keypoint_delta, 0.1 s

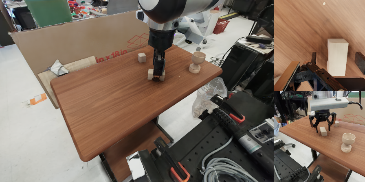R 75 301 395, 1 100 0, -13 0 -99, 71. Camera 321, 1 70 71, 100 -1 0

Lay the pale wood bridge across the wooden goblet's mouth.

R500500500499500496500500505
